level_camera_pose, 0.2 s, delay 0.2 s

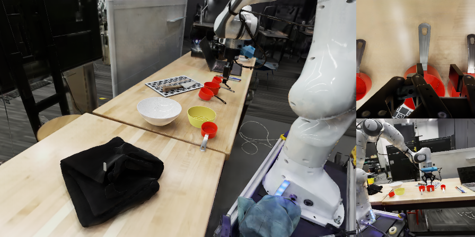R 280 376 1021, -1 100 1, -38 0 -93, 42. Camera 469, 4 53 85, 100 -8 0
R570594505499600501462500407042

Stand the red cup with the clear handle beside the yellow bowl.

R570596509500600500463500407042
